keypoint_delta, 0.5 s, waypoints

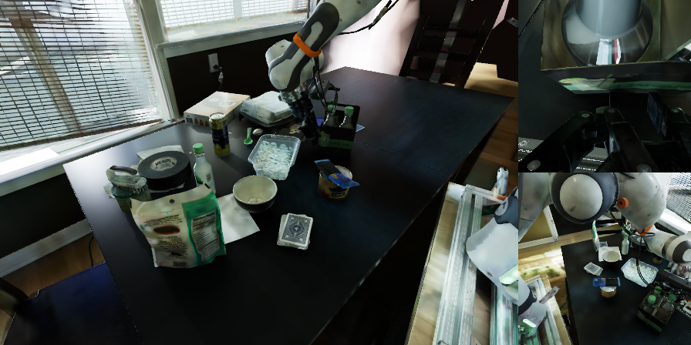R 191 453 815, 43 89 -16, -33 -1 -94, 33. Camera 480, -2 59 81, 100 4 0

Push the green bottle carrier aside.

R519497487500500504497500495
